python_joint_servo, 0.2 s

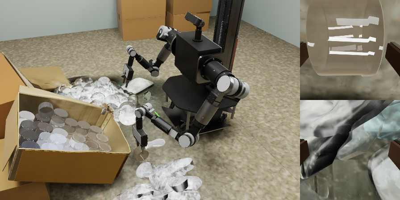R joints 112 -71 -81 -116 21 123 1, 392 -476 199, 28 0 -96, -2 -100 0, 74. L joints -119 -90 148 -86 -23 104 114, 487 219 92, 0 5 -100, -11 99 5, 74. Camera 881 1466 1391, -29 -77 -56, -94 35 0
right.servo_j([1.953, -1.240, -1.413, -2.026, 0.372, 2.150, 0.024])
right.gripper.move(0.074)
left.servo_j([-2.070, -1.570, 2.585, -1.509, -0.402, 1.817, 1.983])
left.gripper.move(0.074)

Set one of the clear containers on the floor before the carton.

left.servo_j([-2.053, -1.585, 2.565, -1.502, -0.376, 1.821, 2.001])
left.gripper.move(0.065)
